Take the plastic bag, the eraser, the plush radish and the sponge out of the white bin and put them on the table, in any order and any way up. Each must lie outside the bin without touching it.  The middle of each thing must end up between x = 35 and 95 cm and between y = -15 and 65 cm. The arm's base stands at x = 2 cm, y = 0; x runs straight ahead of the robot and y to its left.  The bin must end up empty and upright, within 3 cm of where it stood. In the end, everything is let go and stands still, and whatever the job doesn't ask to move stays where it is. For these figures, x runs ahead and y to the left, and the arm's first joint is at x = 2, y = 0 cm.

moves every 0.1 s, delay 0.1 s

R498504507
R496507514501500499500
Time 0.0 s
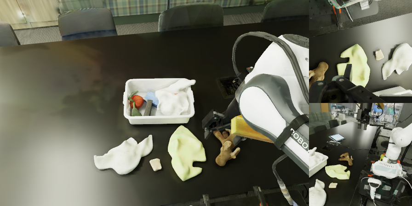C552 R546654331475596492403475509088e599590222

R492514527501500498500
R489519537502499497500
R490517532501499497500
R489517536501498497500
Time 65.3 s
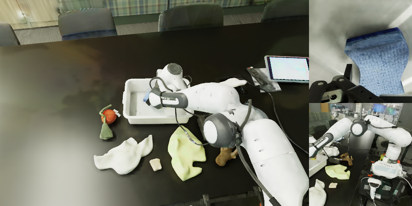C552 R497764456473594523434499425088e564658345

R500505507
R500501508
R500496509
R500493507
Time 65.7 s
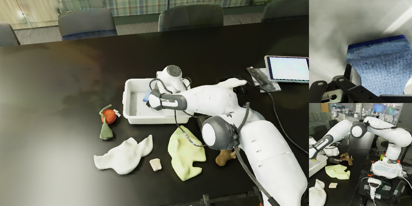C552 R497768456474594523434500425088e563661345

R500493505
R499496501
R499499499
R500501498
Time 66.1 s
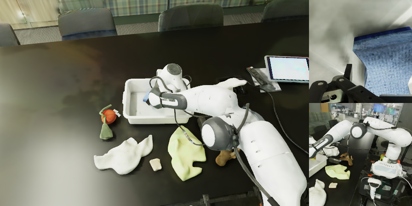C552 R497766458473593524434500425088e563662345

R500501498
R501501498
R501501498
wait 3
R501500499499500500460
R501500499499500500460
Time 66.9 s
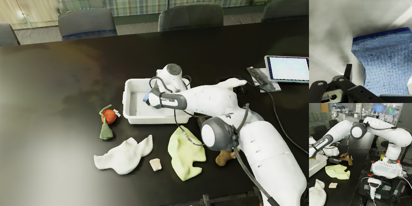C552 R497766458473593524434500425085e563662345

R501499499499500500460
R500499500500500501460
R500499500500500501460
R501499499500500500460
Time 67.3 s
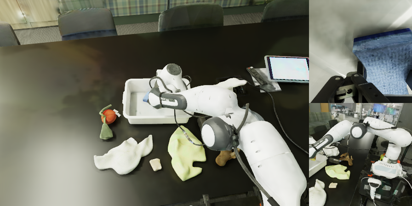C552 R497766458473594523434500425060e563662345

R500499499500500500460
R500499499500500500460
hold
hold
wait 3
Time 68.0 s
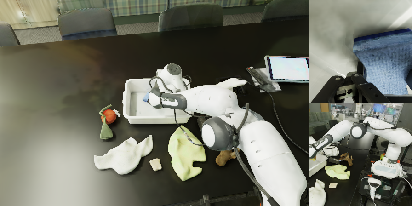C552 R497766458474594523434500425060e563662345

hold
hold
hold
hold
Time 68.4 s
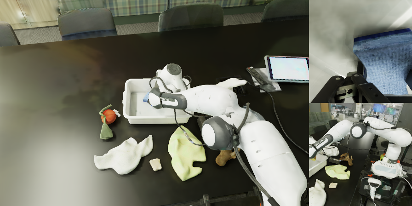C552 R497766457474594523434500425059e563661345

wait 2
R501493497
R503486493
R506470489
R509456485
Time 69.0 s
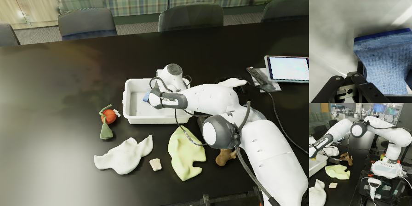C552 R497764457473593524434501424059e564655345

R510440479
R510430472
R500433457497504500490
R489439443497506501490
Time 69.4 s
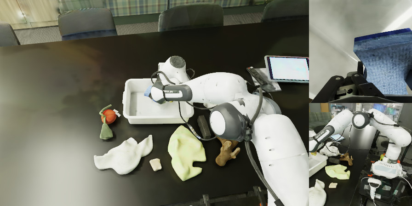C552 R499746454473593526435502424059e566638343

R480458437497507501490
R476475437497507500490
R475486441498507500490
R482493458499506500490
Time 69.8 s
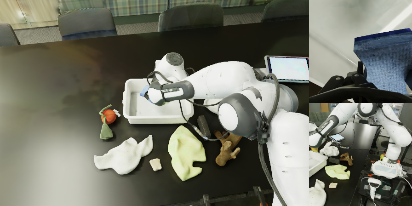C552 R493735438474593525431500428059e565621337

R481495463499507500490
R479496465500507500490
R474496463500507500490
R476496470500506500490
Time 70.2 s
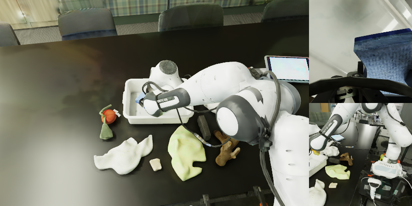C552 R489735429475594525428500431059e562615332

R473495468500506500490
R472495468501506500490
R470496464501506500490
R474496470501505500490
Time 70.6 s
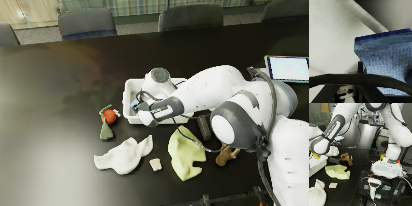C552 R481735417477594526424500435059e556611326

R473496469501505500490
R472496468501506500490
R469497464501506500490
R473497470501504500490
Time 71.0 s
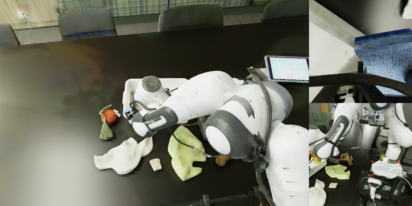C552 R475734408478594527420499440059e551608320

R471497469501504500490
R471497468501505500490
R468497465502505500490
R472497471502504500490
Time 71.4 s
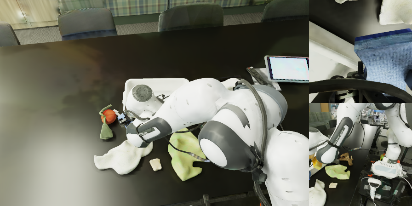C552 R469734399479594528418499443058e547607315

R470497469501504499490
R470497468501504499490
R468498464501505499490
R473498470501504499490
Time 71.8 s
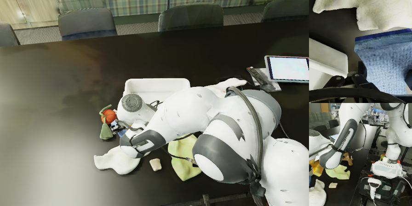C552 R462734390480594529415499447058e542606309

R472499467501504499490
R471498466501504498490
R469498462501505498490
R473499469501504498490
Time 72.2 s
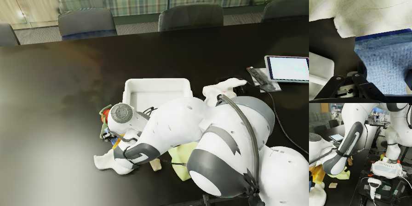C552 R455734380481593530413498451058e538605302

R472499467501504498490
R472500466501504497490
R470500463501505497490
R473500469501504497490
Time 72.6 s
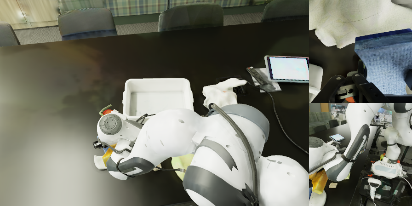C552 R449734370482593531410498456058e534605296

R470502469501504498490
R468504469502504498490
R465505466502505497490
R468506473502503497490
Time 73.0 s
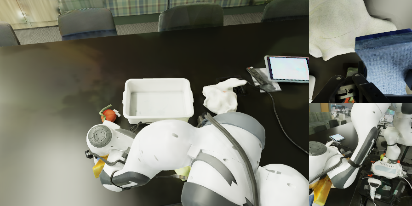C552 R443734358484594531408497461058e532605290

R466514474502503497490
R465521475503504498490
R463528473503505498490
R467525478503503498490
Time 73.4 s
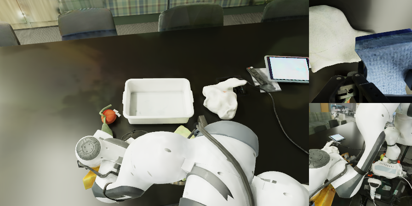C552 R437737349485594531407497464058e528607285

R468531481503502497490
R471537484503502498490
R472538487503502498490
R474543489503502498490
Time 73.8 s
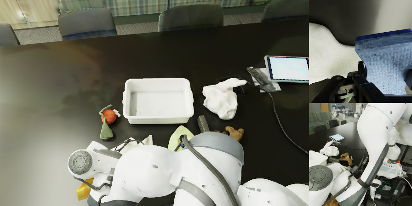C552 R433744344487594531406498467058e524612283

R475543491503501499490
R477535494
R478532496
R478529497
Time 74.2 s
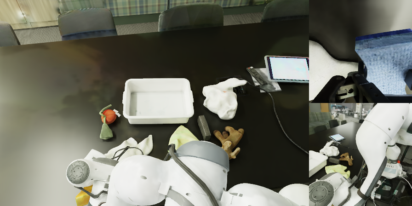C552 R432754342489594532405500468058e519620282

R478524496
R479523496
R480521496
R480520495
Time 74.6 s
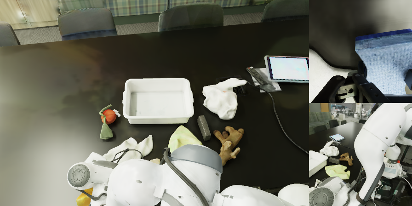C552 R432759342490594533405500468058e517624282

R481519495
R481518495
R481517495
R481516495
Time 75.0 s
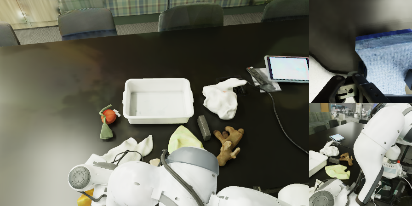C552 R431762342490594533405501468058e516626282

R482516495
R482514495
R482512495
R482510495501500501531
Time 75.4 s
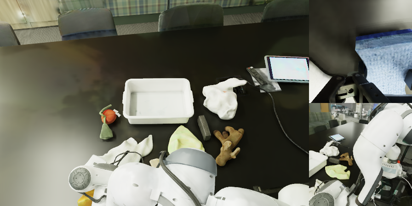C552 R431764342490594533405501468057e516628282

R482509495501500501531
R482509495501500501531
R484508495501499501524
R486505495500499501515
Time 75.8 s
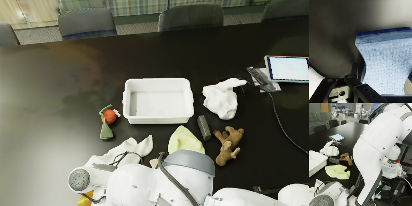C552 R430766342489594534405500468078e515630282

R490501497500500500506
R494497499
R498496501
R501496500
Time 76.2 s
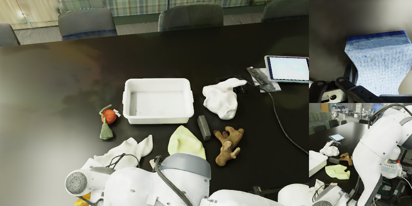C552 R426767341488593534405500468088e514633282

R503498500
R504499500
R503499500
R503499499
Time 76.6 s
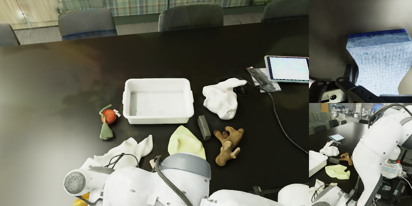C552 R426767341489593534405500468088e514633282

R502498499
R502498499
R502498499
R502498499
R502498499
R502498499
R502499499
R502500499
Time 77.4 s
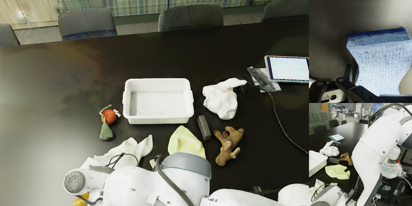C552 R426767341489594534405500469088e514633282

R502500499
hold
hold
hold
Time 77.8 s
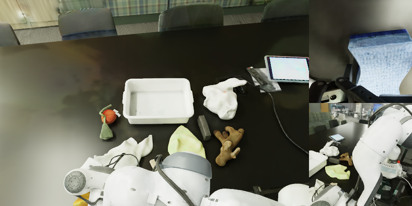C552 R427767341489594533405500469088e514632282

R501494499
R502487498
R504477495
R505468492
R507460490
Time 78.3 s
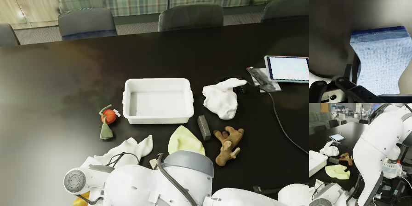C552 R427762340489594533405500469088e516628281

R509454490
R510448492
R510443494
R509439497
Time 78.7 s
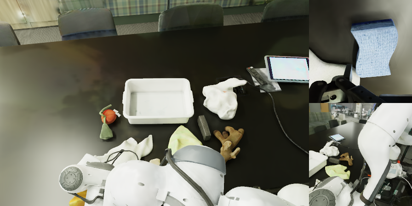C552 R427748338488594533405499469088e520618280

R508435499
R507454500
R506473501
R506491501
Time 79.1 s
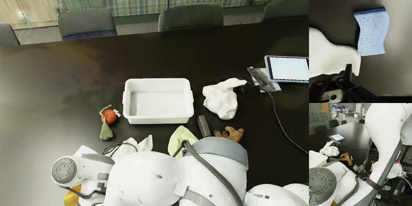C552 R428733337489594533405499469088e526608278

R504502502
R502504502
R499502503
R497501503
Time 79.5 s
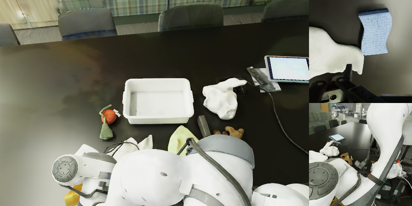C552 R430732337490594533405500469088e527606278

R496501503
R496502502
R496502502
R496502502
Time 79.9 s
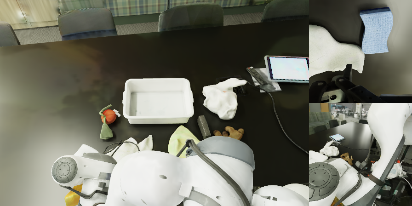C552 R430732337490594534405501468088e527606277

R495501502
R495500501
R495500501
R496500500
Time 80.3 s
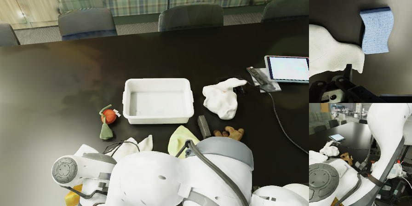C552 R430732337490594534405501468088e527607277

R498500500
hold
hold
hold
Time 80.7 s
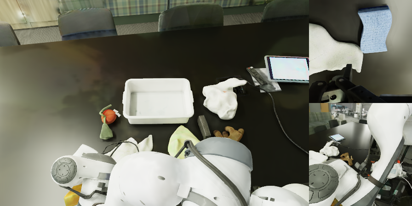C552 R429732337489593534405501468088e527607277

hold
hold
hold
hold
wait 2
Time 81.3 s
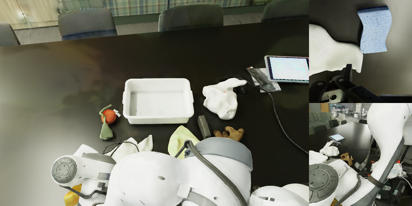C552 R429732337489593534405500468088e527607277

hold
hold
hold
hold
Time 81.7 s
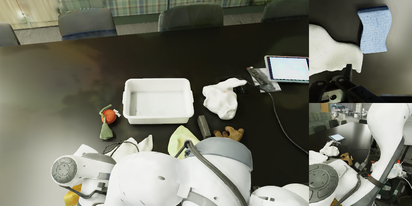C552 R429732337489594534405500468088e527607277

hold
hold
hold
hold
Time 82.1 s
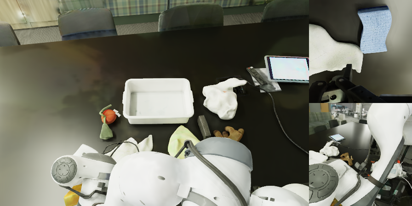C552 R429732337489594534405500468088e527607277

done
